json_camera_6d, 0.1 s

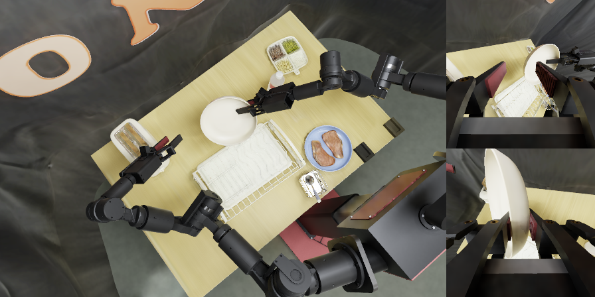R 70 -151 1228, -71 11 70, 40 -76 52, 23. L -176 -32 1141, 47 -57 68, 79 -7 -60, 57. Camera 1475, -1 -21 -98
{"right": {"position": [0.070, -0.151, 1.228], "rotation": [-0.588, -0.644, -0.490, 0.396, -0.757, 0.519], "gripper": 0.023}, "left": {"position": [-0.176, -0.032, 1.141], "rotation": [-0.390, -0.822, -0.415, 0.794, -0.072, -0.604], "gripper": 0.057}}

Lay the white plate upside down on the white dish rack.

{"right": {"position": [0.069, -0.153, 1.220], "rotation": [-0.578, -0.652, -0.491, 0.401, -0.751, 0.525], "gripper": 0.000}, "left": {"position": [-0.183, -0.030, 1.131], "rotation": [-0.386, -0.825, -0.413, 0.794, -0.069, -0.605], "gripper": 0.060}}
